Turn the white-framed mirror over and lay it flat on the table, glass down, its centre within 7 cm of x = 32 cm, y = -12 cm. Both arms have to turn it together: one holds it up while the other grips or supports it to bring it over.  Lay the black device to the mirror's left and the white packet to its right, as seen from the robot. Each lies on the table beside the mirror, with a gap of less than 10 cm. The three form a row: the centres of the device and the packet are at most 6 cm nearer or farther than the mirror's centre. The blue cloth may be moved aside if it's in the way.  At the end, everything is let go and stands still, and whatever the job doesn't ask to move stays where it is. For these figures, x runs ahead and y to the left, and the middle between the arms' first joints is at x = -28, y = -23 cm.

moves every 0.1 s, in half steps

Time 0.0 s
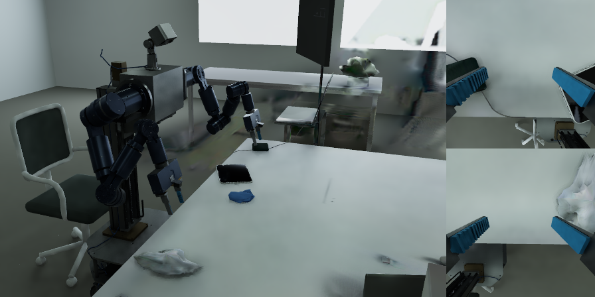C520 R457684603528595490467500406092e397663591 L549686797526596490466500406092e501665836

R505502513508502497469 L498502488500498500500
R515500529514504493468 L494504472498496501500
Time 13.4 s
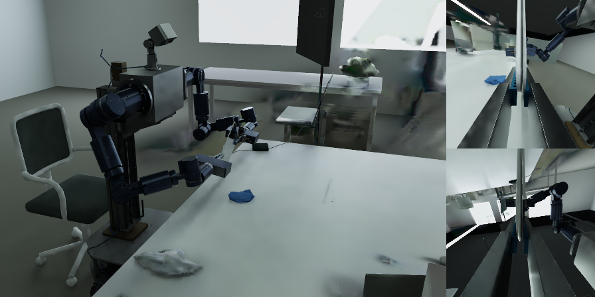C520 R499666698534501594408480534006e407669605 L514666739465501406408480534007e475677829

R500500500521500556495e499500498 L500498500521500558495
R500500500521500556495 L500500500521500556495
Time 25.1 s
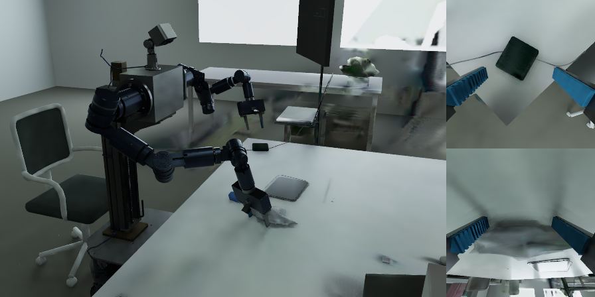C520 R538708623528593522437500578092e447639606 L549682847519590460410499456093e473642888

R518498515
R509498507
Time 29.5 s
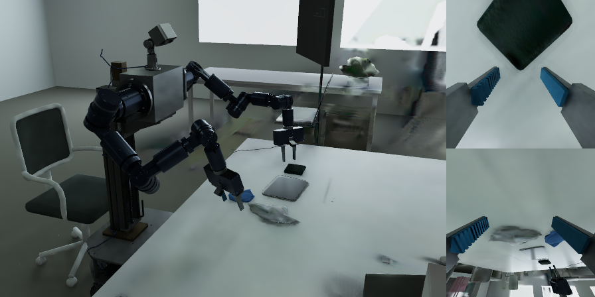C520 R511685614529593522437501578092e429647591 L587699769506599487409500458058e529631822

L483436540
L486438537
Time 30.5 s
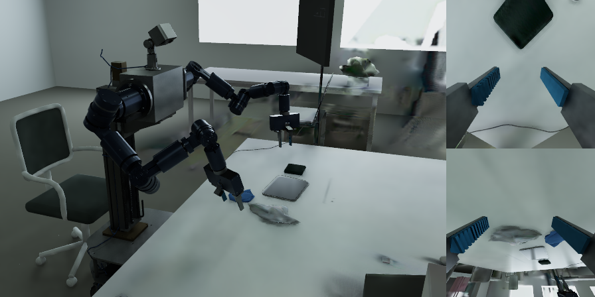C520 R511685614529593522437501578092e429648591 L584685778506599487410500457058e530629831

hold
hold
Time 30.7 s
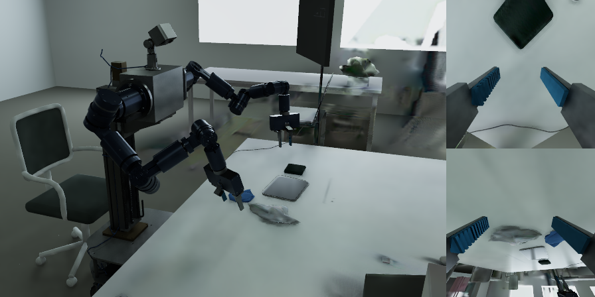C520 R511685614529593522437501578092e429648591 L584685778506599487410500457058e530629831

hold
hold
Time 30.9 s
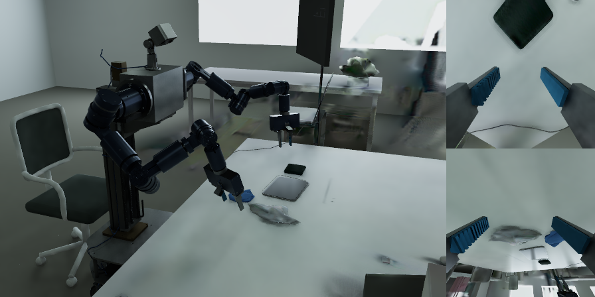C520 R511685614529593522437501578092e429648591 L584685778506599487410500457058e530629831

hold
hold
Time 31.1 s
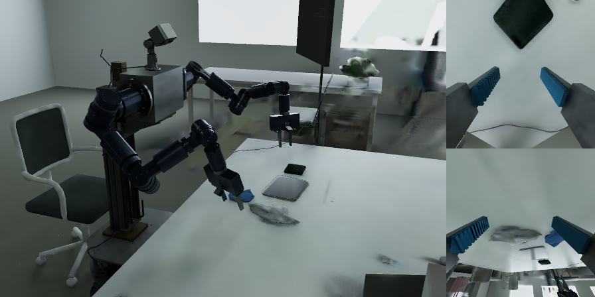C520 R511685614529593522437501578092e429648591 L584685778506599487410500457058e530629831

hold
hold
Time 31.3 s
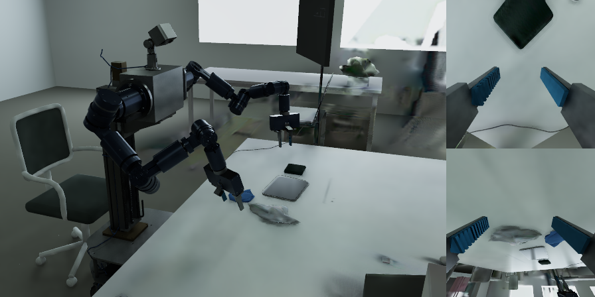C520 R511685614529593522437501578092e429648591 L584685778506599487410500457058e530629831

done
